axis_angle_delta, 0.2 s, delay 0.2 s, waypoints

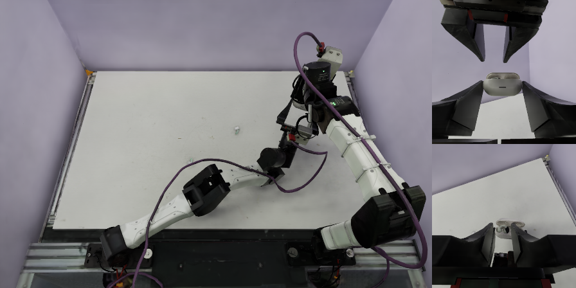R 419 -261 284, 86 -19 -46, -28 -95 -13, 31. L 401 -264 228, 69 -32 65, -36 -93 -8, 68. Camera -169 6 949, 52 0 -86, -1 -100 -1

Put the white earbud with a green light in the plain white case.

right position: 0.1 -0.1 -0.3; rotation: 0.17 0.97 -0.14 1.1; gripper: 3.0
left position: 0.0 0.0 0.0; rotation: -0.42 -0.01 0.91 0.4; gripper: 2.7
